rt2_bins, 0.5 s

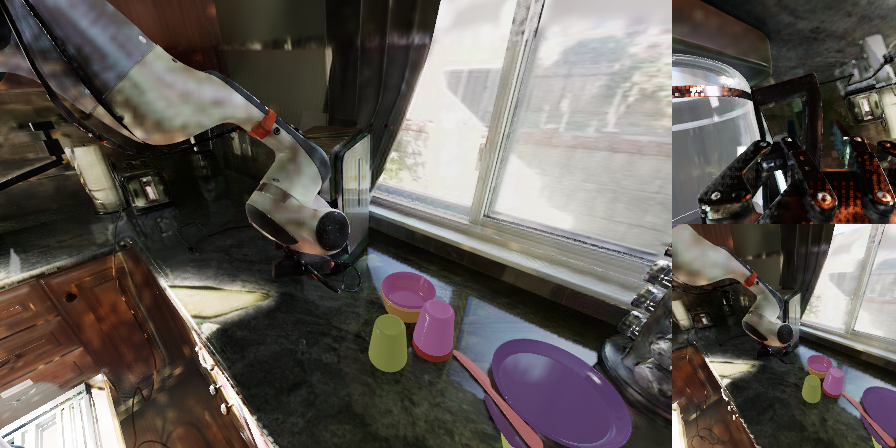R 566 194 119, 20 88 -43, -92 32 23, 38. Camera 234 -399 491, 60 65 -47, 72 -69 -4

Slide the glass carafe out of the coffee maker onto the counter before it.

0 130 133 127 128 128 128 144
